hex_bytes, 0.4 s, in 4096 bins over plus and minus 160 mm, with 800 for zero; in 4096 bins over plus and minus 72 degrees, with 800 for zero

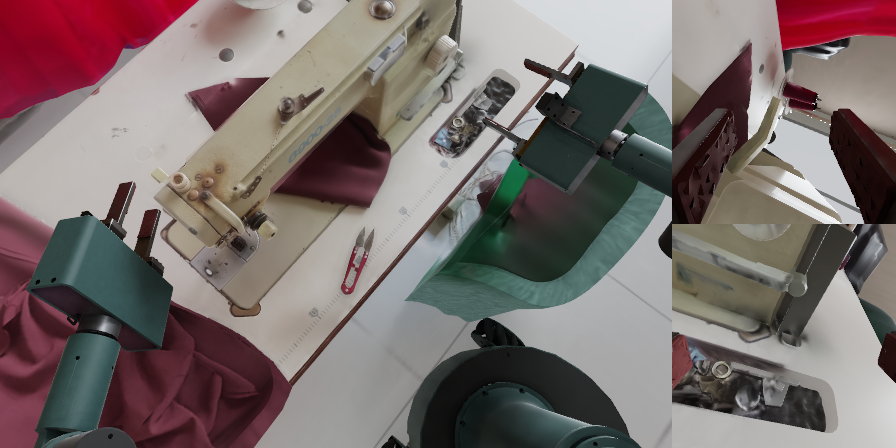R 250 605 358, -66 34 67, 55 -39 74, 86. L -227 525 168, 1 34 94, -25 -91 33, 41. Camera 687, 0 96 27, 100 0 0

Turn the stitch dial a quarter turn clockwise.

AB872CA117419C663900080080080080080080081D
